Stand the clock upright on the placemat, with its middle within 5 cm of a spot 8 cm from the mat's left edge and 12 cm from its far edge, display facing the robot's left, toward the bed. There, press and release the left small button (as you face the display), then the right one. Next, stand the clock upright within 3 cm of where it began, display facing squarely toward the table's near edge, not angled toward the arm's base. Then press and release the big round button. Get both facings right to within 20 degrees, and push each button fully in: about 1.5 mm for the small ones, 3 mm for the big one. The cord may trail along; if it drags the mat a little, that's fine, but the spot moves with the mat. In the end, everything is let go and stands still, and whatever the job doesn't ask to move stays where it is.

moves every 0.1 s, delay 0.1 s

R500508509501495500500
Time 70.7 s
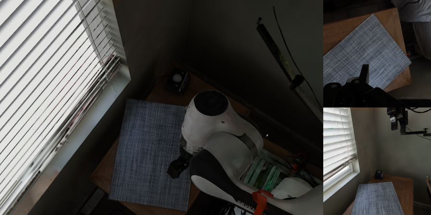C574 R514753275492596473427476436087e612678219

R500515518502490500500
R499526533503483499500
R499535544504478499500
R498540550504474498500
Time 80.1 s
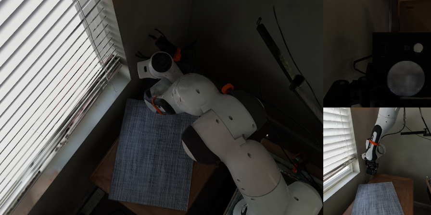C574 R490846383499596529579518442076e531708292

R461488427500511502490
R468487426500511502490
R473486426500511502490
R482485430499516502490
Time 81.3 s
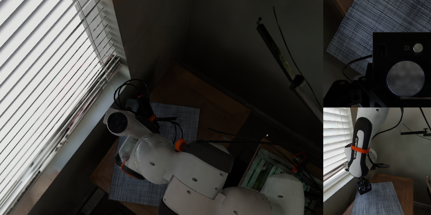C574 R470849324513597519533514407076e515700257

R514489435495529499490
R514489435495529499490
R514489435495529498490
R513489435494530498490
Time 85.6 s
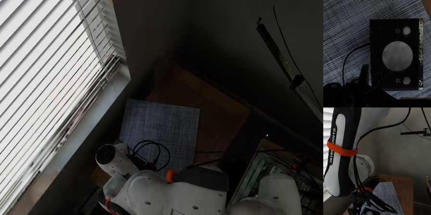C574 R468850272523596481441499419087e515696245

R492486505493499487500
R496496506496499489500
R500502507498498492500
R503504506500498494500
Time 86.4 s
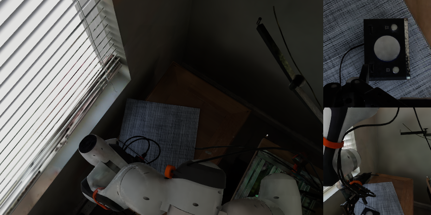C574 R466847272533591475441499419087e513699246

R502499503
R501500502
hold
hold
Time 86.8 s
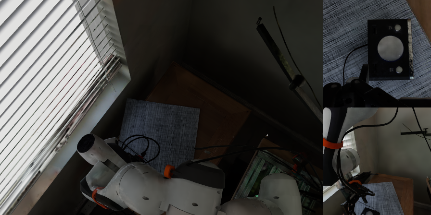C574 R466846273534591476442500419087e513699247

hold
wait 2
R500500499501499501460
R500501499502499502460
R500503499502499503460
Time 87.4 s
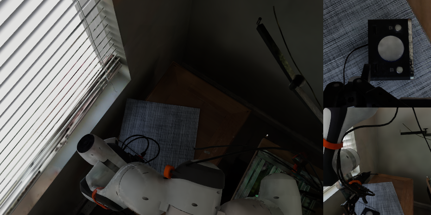C574 R466846273534591476442501419074e513699246

R501505500503499505460
R502508500503499505460
R503509500503499505460
R502509499502499505460
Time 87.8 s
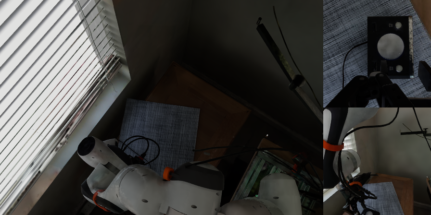C574 R466848273533592479443502418034e513699245

R501509499502500505465
R501508498501500505475
R501508498501500504485
R500507497500500504495
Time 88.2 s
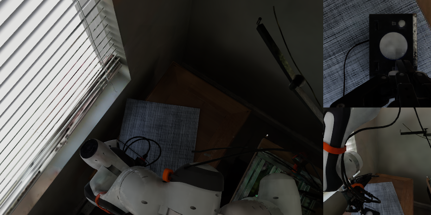C574 R466850274531593481443502418003e513699245

R499505497500500504500
R499504497499500504500
R499504496499500503500
R499503496499500503500
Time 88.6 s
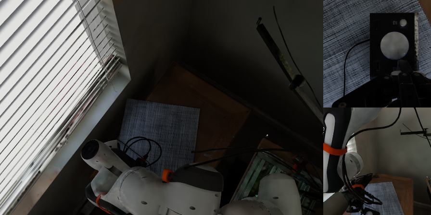C574 R466850274531593482443503418000e513699245

R499503496499500503500
R500503497499500503500
R500502497
hold
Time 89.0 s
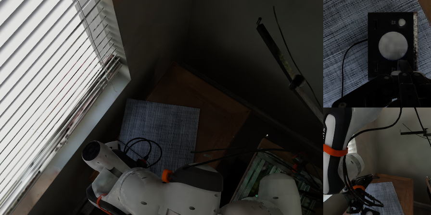C574 R466852273529594482443502418000e513699244

hold
R499498500
R500497500
R500497500
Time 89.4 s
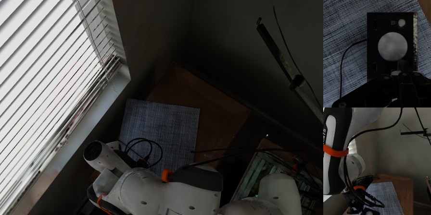C574 R466852273528594481443501418000e513699245

R499497500
R499497499
R499497499
R500498499
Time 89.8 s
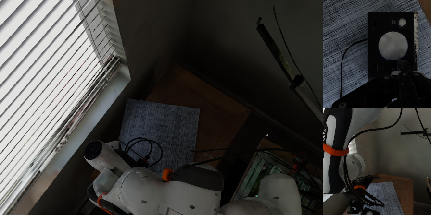C574 R466852273528594481443500418000e513699245

hold
hold
R502500500
R502500500
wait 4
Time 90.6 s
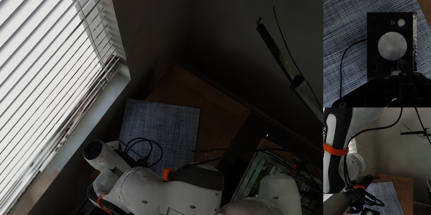C574 R466851273528594481443500418000e513699245

R500503500
R499507500
R499510500
R499513501
R499516501
R499518502
R498520503
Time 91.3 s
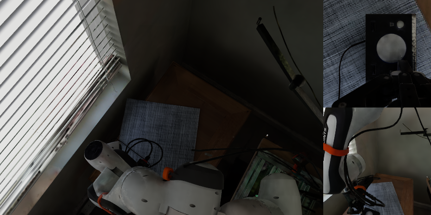C574 R467852272528594480443500418000e513699246

R498520503
R498519503
R498519503
R498519503
R498519503
R498519503
R498519503
R498519503
R498519503
R498503503
R498488503
R502483500
R507479498
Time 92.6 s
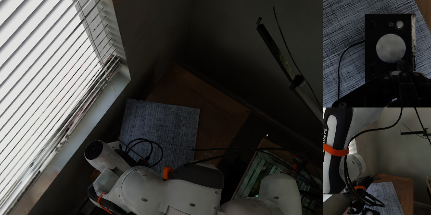C574 R466851272527594480443499418000e514698246

R520482490
R529488485
R530493484
R527498487503500499500
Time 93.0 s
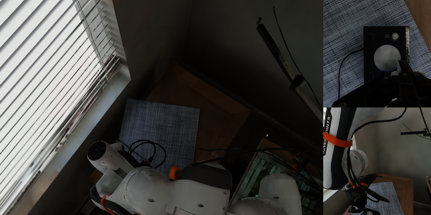C574 R471847268528594478443498418000e517694245

R522501491503500499500
R518503493503500500500
R514503494503501500500
R508503496503501501500
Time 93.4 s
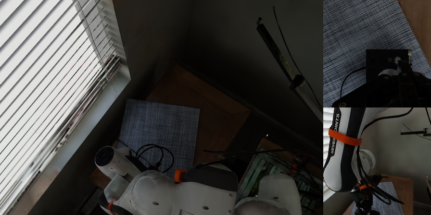C574 R478848265529593479443499418000e519691244

R505504497503501501500
R503505497
R502507497
R500508497
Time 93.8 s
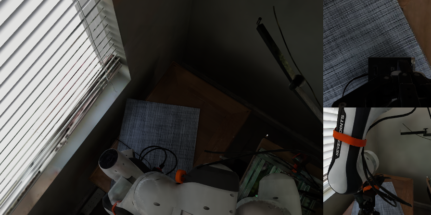C574 R480849264529594479443499418000e520691243

R499509498
R497508500
R497507501
R496506502
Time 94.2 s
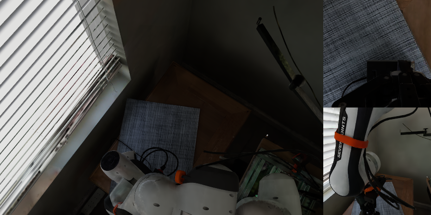C574 R480849263528594479443499418000e520691243

R496506502
R496506502
R496506502
R497506502
R498506501
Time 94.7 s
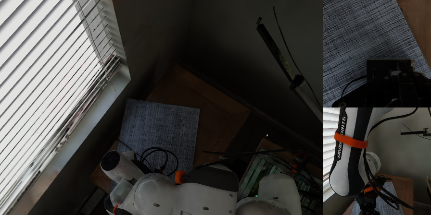C574 R480850264528594480443499418000e520691243

R499505501
R499504501
R499502501
R498500502
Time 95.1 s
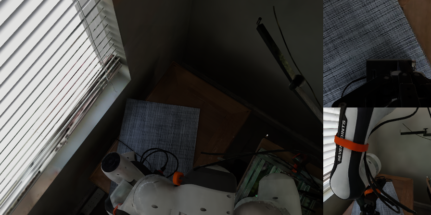C574 R480851263528594481443500418000e519692243

R498499502
R498499502
R499499501
hold
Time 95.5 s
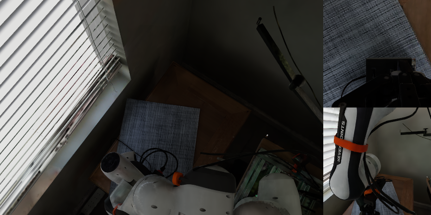C574 R479851264527594481442500418000e519692243

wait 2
R500504500
R499508500
R499507500
R499509500
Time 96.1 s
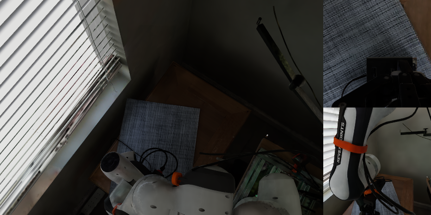C574 R479852264528594481442501418000e518693243

R499510499
R500512499
R500515499
R500518499
R500518499
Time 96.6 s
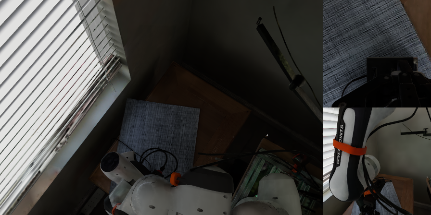C574 R479853264528594481442501419000e518693243

R500518499
R500518499
R500518499
R500518499
R500518499
R500518499
R500518499
R500518499
R500498499499498500540
R500478499499498500540
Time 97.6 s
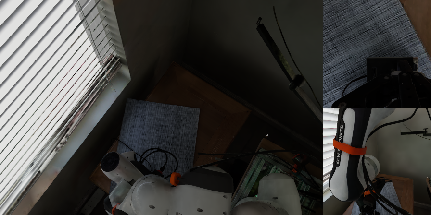C574 R479853264528594481441501419003e518693242

R499475504500498501540
R499472508501499502540
R497476512502499503540
R497483514503499504540
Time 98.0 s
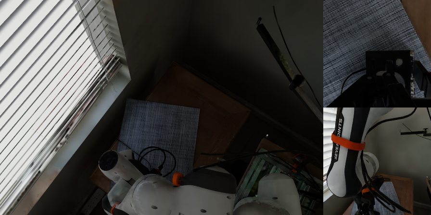C574 R476849266525595482441500419040e519692242

R498492514504498504540
R498499514504498505538
R500507511504498504528
R502512508503498503519
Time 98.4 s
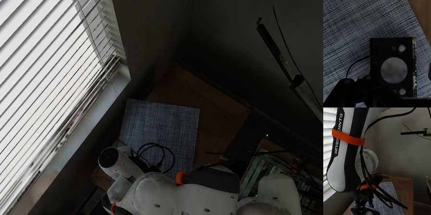C574 R474848270521597485441500419077e520691243

R504520505502498502510
R504524503
R503520501
R501519501
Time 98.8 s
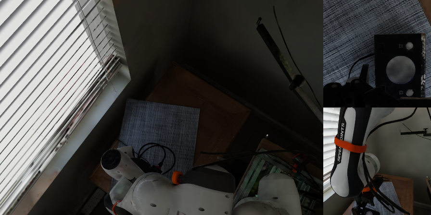C574 R475853271521597487441502419087e517693243

R498516501498498502500
R497514501498497502500
R497512501498497502500
R497512501499497502500
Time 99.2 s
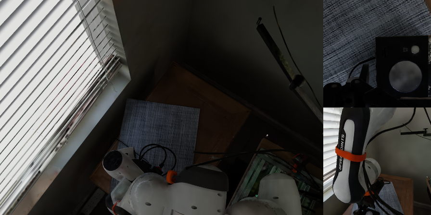C574 R475857271521597487441503419087e515696244

R497511500499498502500
R497512500498498502500
R497511500498498502500
R497508500498498502500
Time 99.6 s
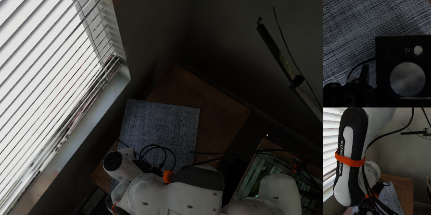C574 R475860271522597487441503419087e513698244

R497505501499497503500
R497503500499497503500
R497501500498497503500
R498501499498498502500
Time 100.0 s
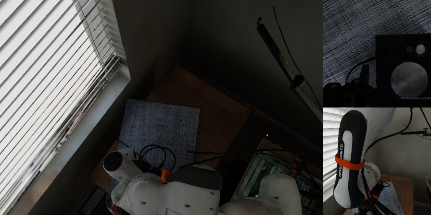C574 R475861271521597488441502419087e513699245

hold
hold
hold
hold
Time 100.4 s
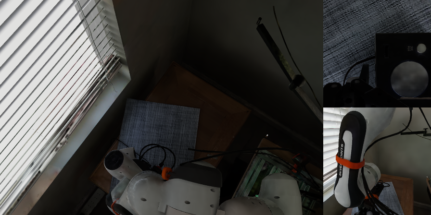C574 R475862271520597486442500418087e513699246

hold
hold
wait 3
R500499500500500500460
R500499500500500500460
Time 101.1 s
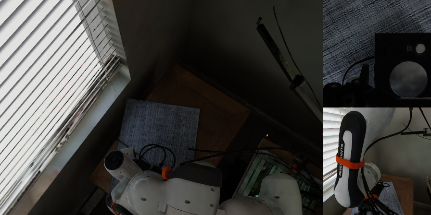C574 R475862271520597486443500418085e513699246

R500499500500500500460
R501499500500500500460
R501499500500500500460
R501499500500500500460
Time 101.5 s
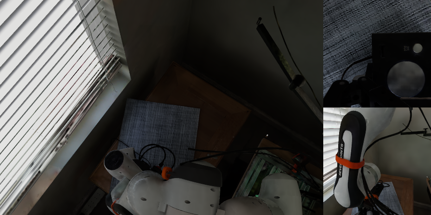C574 R474862271520597486443500418076e513699246

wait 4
R501487501501496500490
R501475502501492500490
R501464511503485501490
R503456519503478500490
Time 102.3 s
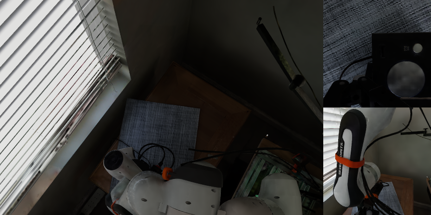C574 R473859272519597489447501415076e514698246

R505460530503474500490
R507466538503473499490
R508476548503472499490
R508484554504472498490
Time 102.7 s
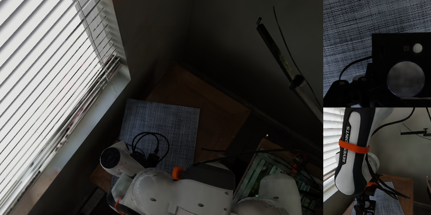C574 R473850283519598498470504405076e518693246

R507489559504471498490
R503491562504471499490
R498492564504471500490
R496493566505471501490
